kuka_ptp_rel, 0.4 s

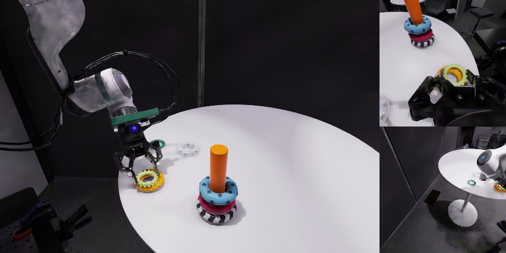R joints 8 30 7 -125 -51 113 -21, 444 -33 34, -18 -74 -64, -97 24 0, 64. Camera 189 -489 481, 60 63 -48, 72 -70 -2

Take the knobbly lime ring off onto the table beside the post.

PTP_REL {A1 -0.55, A2 -1.10, A3 -0.27, A4 1.54, A5 0.30, A6 -1.73, A7 -2.63}
GRIP(23.4)
